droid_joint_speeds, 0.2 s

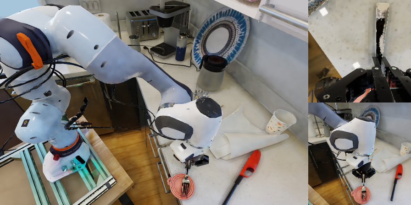R joints -42 10 -12 -124 4 134 87, 325 -449 19, 0 0 -100, 58 -81 -1, 9. Camera 38 -571 658, 46 53 -71, 75 -66 0

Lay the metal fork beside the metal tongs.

[-0.01, 0.00, 0.00, 0.01, 0.00, -0.01, -0.01, 1.00]
